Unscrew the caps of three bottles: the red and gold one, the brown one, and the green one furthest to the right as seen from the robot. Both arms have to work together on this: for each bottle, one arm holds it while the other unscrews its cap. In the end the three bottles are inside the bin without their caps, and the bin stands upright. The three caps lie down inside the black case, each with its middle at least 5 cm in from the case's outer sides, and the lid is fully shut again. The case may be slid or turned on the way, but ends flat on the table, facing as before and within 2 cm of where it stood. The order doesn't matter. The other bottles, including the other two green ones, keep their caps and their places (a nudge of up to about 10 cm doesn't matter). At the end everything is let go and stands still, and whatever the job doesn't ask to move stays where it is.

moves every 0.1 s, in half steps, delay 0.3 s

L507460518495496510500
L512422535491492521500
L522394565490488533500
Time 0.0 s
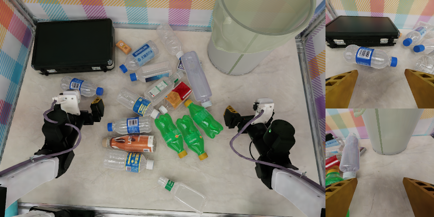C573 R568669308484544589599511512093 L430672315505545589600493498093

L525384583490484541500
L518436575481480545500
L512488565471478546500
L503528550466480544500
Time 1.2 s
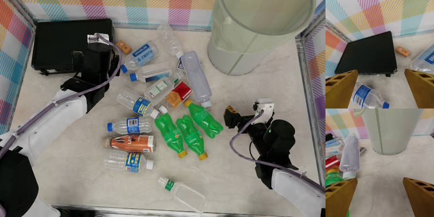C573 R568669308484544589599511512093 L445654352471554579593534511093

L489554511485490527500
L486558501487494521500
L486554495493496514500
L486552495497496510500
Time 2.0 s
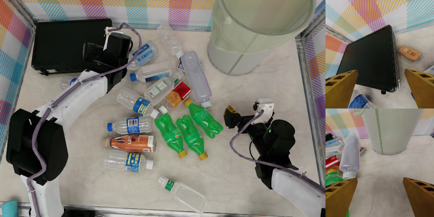C573 R568669308484544589599511512093 L445666358459556572586549511093

L431484480506508502500
L420474472504508506500
L412474473502508508500
L411474477502508508500
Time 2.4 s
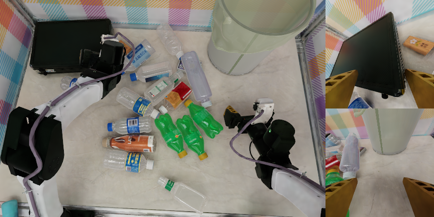C573 R568669308484544589599511512093 L439671356461556573587549508093

L413474479502508508500
L417474481504510508500
L417474481504510508500
L417474481504510508500
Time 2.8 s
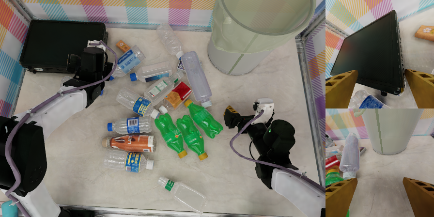C573 R568669308484544589599511512093 L428671351465557575587549504093

L417474485504510506500
L419468487506510506500
L444466493508508506500
L466466500508504506500
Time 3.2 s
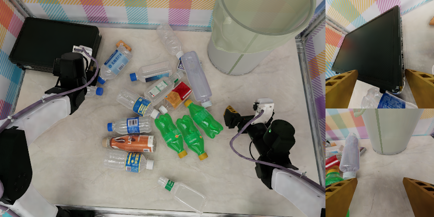C573 R568669308484544589599511512093 L417672347469558575587549499093

L511456513510502507500
L539450520510498507500
L535450520510498507500
L539448548515494511500
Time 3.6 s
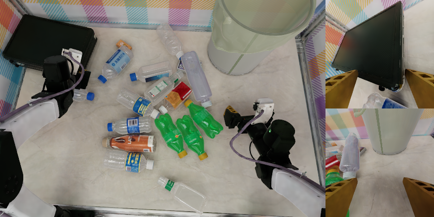C573 R568669308484544589599511512093 L411672346472558576587549495093

L530456568517486515500
L522468575517482517500
L520488577513480519500
L516494577513478521500
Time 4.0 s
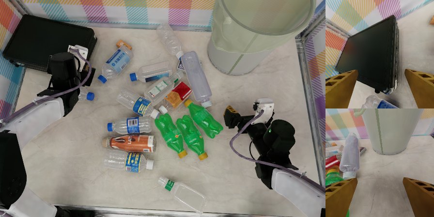C573 R568669308484544589599511512093 L418666352469552579585553498093

L510486580517478521500
L510480580517478523500
L513478581519478525500
L512476579519478525500
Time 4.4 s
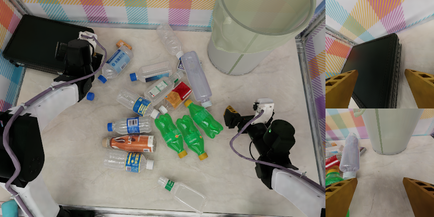C573 R568669308484544589599511512093 L422667365459545580580559507093

L514480573517480523500
L512484563513482521500
L509486556511484517500
L506492542507486516500
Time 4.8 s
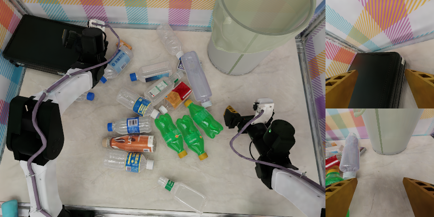C573 R568669308484544589599511512093 L424665378449534579573566519093

L503500522501490512500
L505510516497492510500
L507514516494494508500
L509516518496496506500
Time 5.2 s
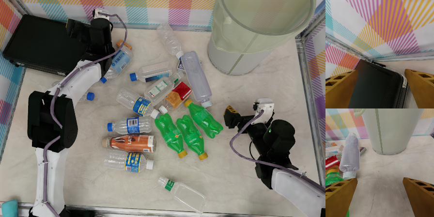C573 R568669308484544589599511512093 L425662387443525579568568528093

L507518516494496506500
L507520514494496506500
L507518516494496506500
L507518514494496506500
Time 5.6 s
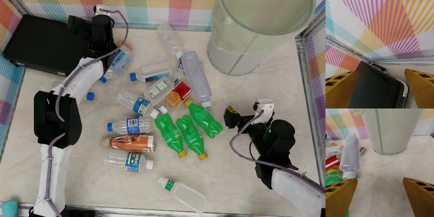C573 R568669308484544589599511512093 L425663390442523578567568529093

L506518508492498506500
L504518502492498504500
L504518498492498504500
L504514498494498504500
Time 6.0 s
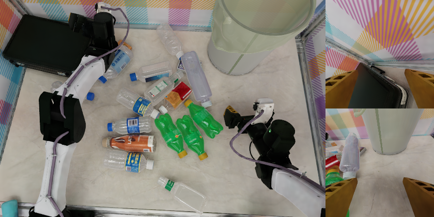C573 R568669308484544589599511512093 L426663393442523578566569529093

L504512498496498504500
L504512500
L504512500
L504510498
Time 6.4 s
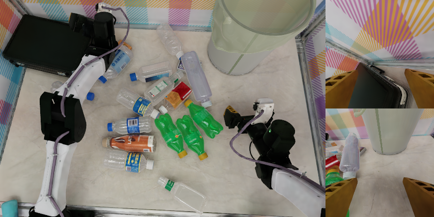C573 R568669308484544589599511512093 L426664393442524578566570528093

L504506498
hold
hold
hold
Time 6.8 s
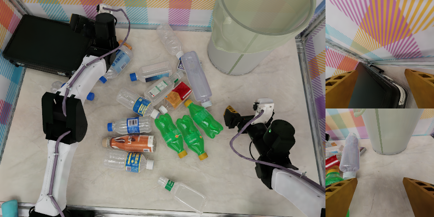C573 R568669308484544589599511512093 L426665393441524577565571528093

hold
L482498507
L467498512502498500500
L450500507500492500500
L438504499500488498500
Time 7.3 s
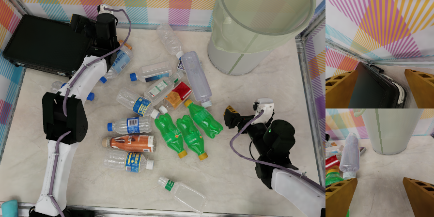C573 R568669308484544589599511512093 L426665392441524577564571528093

L442506495498488498500
L452504497498490498500
L465502478500484498500
L474498459502476498500
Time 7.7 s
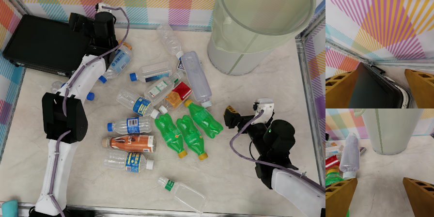C573 R568670308484544589599511512093 L423665393439523575563572529093

L477500439500478498500
L472494425498480498500
L476476423498492496500
L474460427502498494500
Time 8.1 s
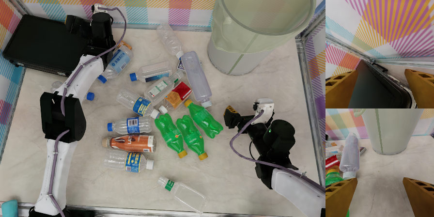C573 R568670308484544589599511512093 L422668390436525572563571531093

L474458431502504494500
L474456435504508492500
L472456437504512492500
L470454436501516490500
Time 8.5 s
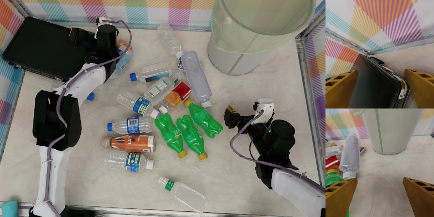C573 R568670308484544589599511512093 L425671379439531573565572524093

L467452456504508494500
L465450476506502496500
L474450503510496497500
L485448511510494497500
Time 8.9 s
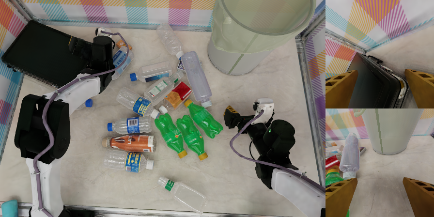C573 R568670308484544589599511512093 L427672369449537577570570514093

L493448516510494499500
L493450516510494497500
L499468512506496500500
L498490506
